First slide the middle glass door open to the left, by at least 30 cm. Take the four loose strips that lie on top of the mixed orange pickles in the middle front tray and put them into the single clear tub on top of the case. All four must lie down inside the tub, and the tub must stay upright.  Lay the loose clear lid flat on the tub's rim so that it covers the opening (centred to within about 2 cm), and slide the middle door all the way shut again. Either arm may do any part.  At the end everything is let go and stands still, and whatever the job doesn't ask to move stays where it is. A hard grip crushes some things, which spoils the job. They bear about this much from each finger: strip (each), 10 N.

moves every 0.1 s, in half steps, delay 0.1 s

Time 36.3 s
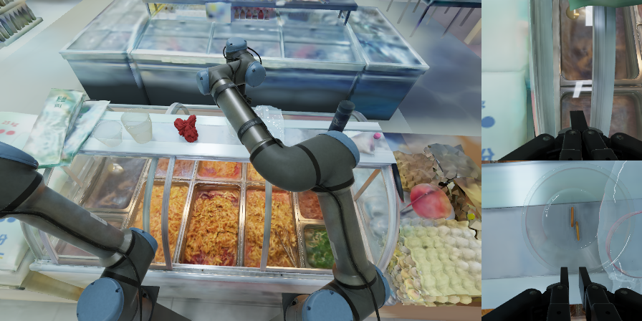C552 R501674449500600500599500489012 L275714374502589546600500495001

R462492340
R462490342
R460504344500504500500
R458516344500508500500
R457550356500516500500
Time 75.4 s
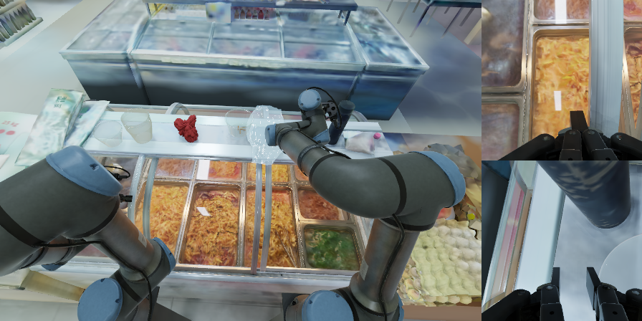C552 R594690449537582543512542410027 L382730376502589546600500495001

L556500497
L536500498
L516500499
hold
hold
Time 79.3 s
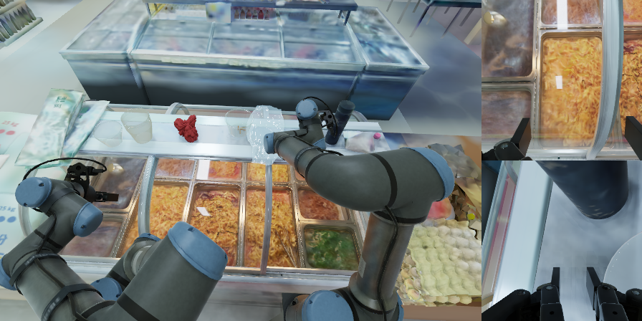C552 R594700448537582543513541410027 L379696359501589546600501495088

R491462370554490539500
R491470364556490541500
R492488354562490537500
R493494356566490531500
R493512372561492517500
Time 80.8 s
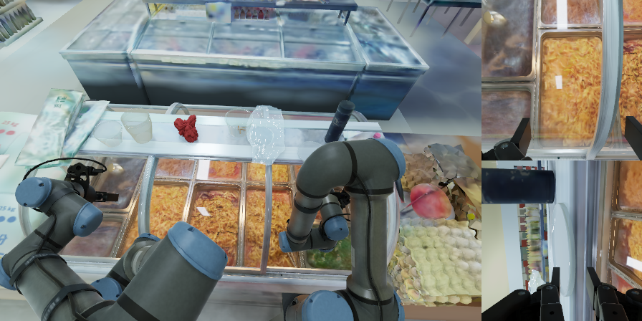C552 R590705400505521598499598479027 L379696359502589545600501495088

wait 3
R501502518
R502504538
R502504548
R502502544
R501498526
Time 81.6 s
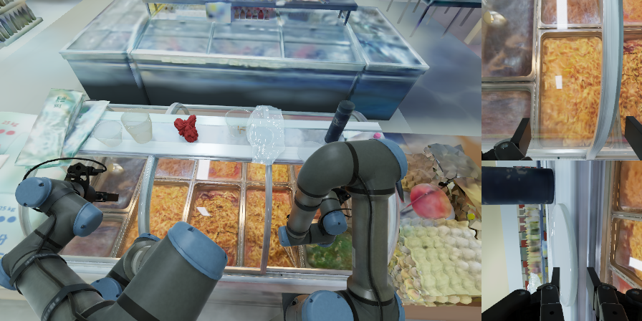C552 R591706406505521598498598479027 L379696359502589545600501495088

R501496512
R500496500500500500472
R500498500500500500472
R500498500500500500473
R500500500500500500490
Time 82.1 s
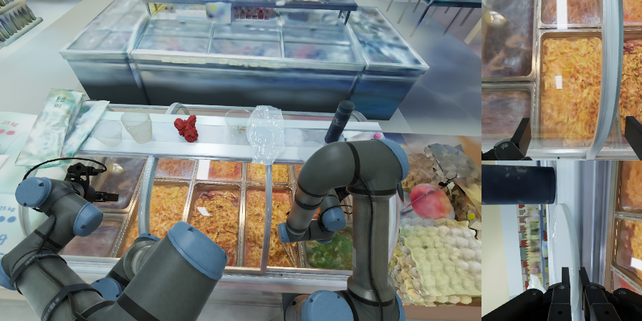C552 R591706408505521598498598479009 L379696359502589545600501495088

R500500500500500500491
R500500500500500500491
R500500500500500500491
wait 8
R498468498
R496438498
R488394497
R482378497
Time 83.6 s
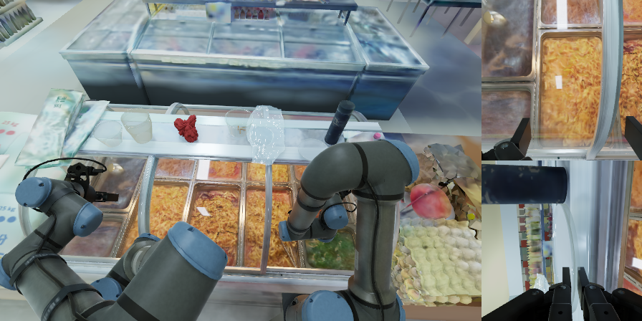C552 R591701408505521598498598479009 L379696359502589545600501495088

R444378497
R412394501
R368438507
R352466510
R336494512
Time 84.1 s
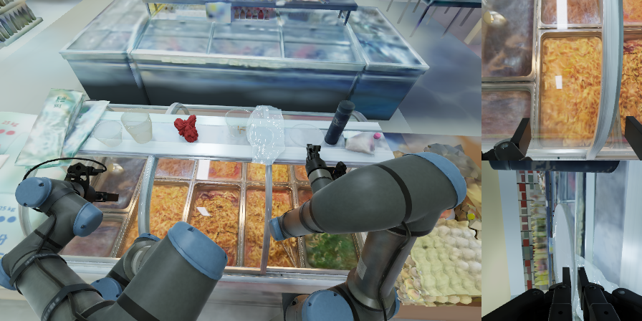C552 R573677409505521598498598479009 L379696359502589545600501495088

R336494510
R334496513
R336498512
R337500518
R337500522
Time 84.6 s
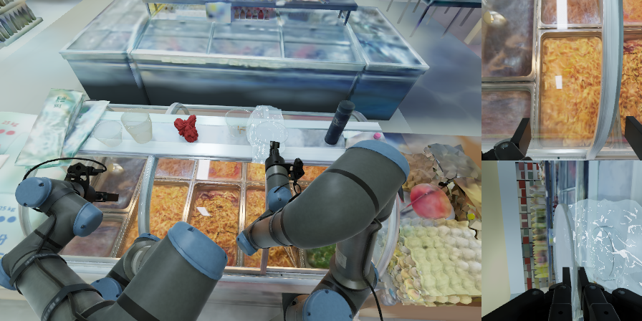C552 R539676411505521598498598479009 L379696359502589545600501495088

R353502554
R366504579
R412510619
R447514639
R484526625
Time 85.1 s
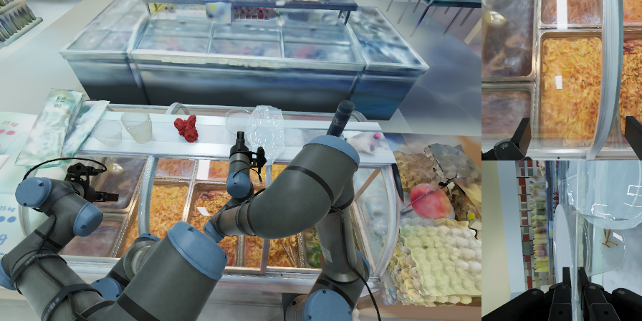C552 R506676428505521598498598479009 L379696359502589545600501495088

R491534593
R498526542
R499510518
hold
hold
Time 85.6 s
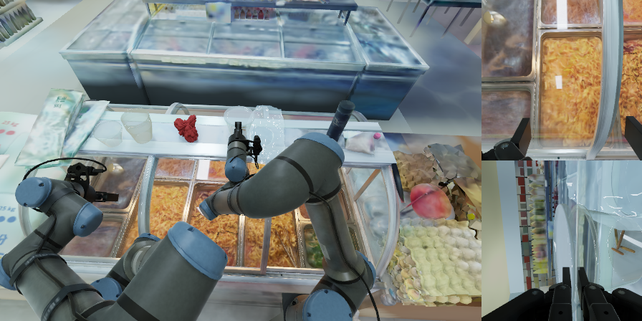C552 R505681444505521598498598479009 L379696359502589545600501495088

hold
R500512500
R500522500
R500532500
R500532500
R500522500
R500512500
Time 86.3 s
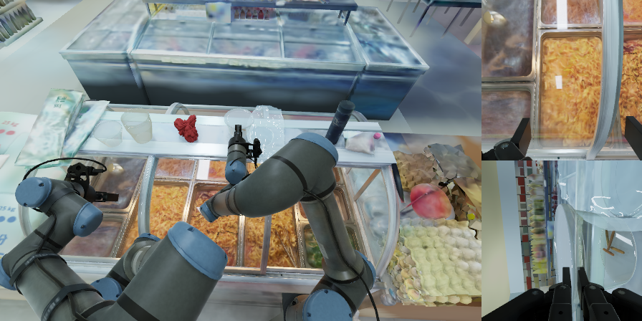C552 R505685444505521598498598479009 L379696359502589545600501495088

R500504500500500498514
R500504500500500498513
R500504500500500498513
hold
hold
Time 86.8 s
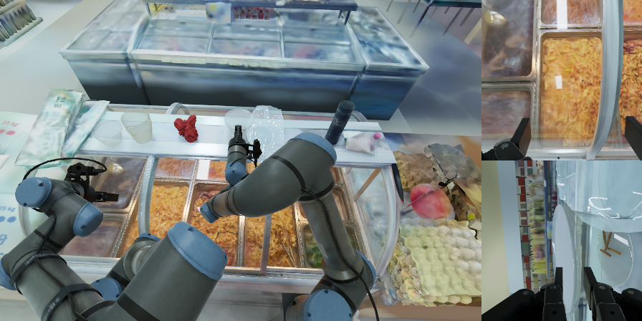C552 R505686444505521598499598479022 L379696359502589545600501495088

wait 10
R499500488
R499500478
R498500470
R498496470
R499496480
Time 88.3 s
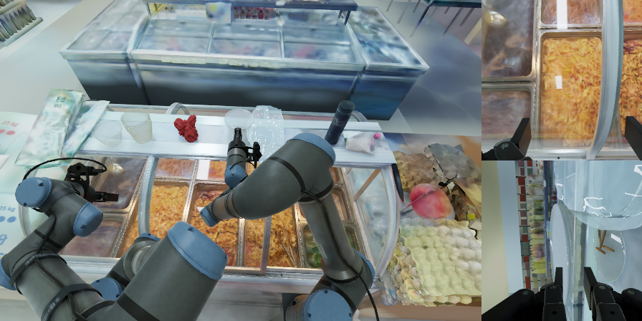C552 R504687440505521598499598479022 L379696359502589545600501495088

R499496490
R502496500500500502478
R502498500500500502478
R502498500500500502478
R502500500500500500495
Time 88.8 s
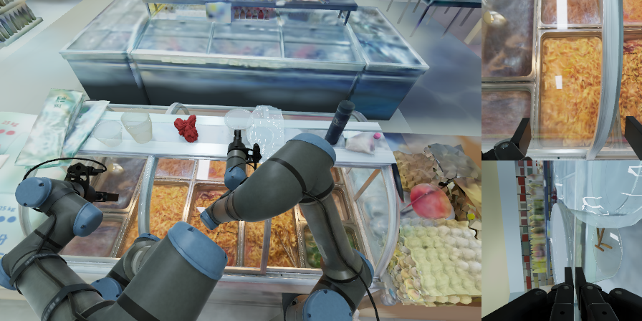C552 R504686438505521598499598479005 L379696359502589545600501495088

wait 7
R501500510
R501500520
R501502528
R499506526
R499506526
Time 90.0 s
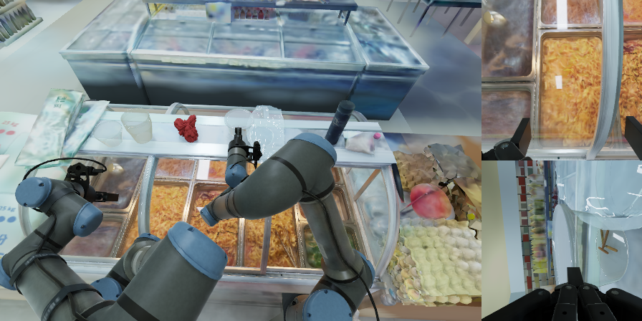C552 R505686441505521598498598479000 L379696359502589545600501495088

R499504526
R501504518
R500504508
R500506502
R498504502
